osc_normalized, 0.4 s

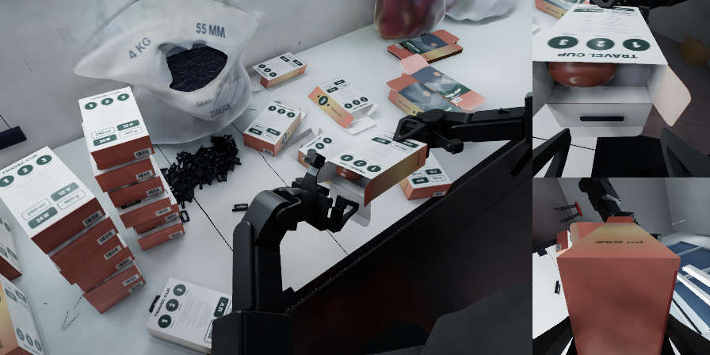R 392 -191 241, -8 99 10, 31 -7 95, 55. L 360 22 246, -10 -91 -39, -93 -5 35, 79. Camera 77 399 832, 54 -37 -75, -58 -82 -1

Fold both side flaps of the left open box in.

[-0.002, 0.002, 0.002, 0.000, 0.000, 0.000, 0.00, -0.101, -0.121, 0.092, 0.013, -0.011, 0.013, -0.60]
